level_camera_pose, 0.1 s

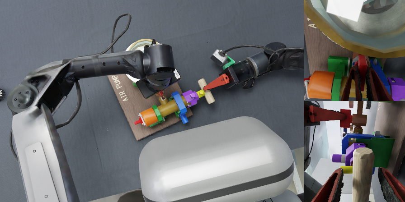R 163 956 205, -91 0 -42, -3 100 7, 38. L 20 916 200, 1 100 0, 87 -1 49, 7. Camera 1037, 0 98 17, 100 0 0
R541739301409500458497600507038 L505729300501600500587499549007

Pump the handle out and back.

R540739300410500456498600506038 L505729300501600500587499549000
